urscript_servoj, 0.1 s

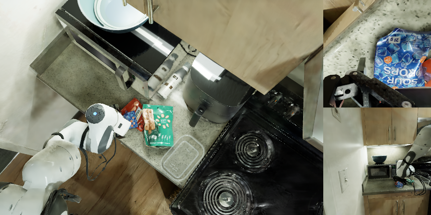R joints -5 36 -9 -118 -1 161 62, 599 -174 18, 12 -13 -98, 95 30 7, 88. Camera 336 -369 1373, 25 1 -97, 7 -100 0
servoj([-0.0959, 0.6206, -0.1609, -2.0560, -0.0197, 2.8149, 1.0832])
rq_move(0)

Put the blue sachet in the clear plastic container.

servoj([-0.1287, 0.6427, -0.1287, -2.0444, 0.0078, 2.8272, 1.0639])
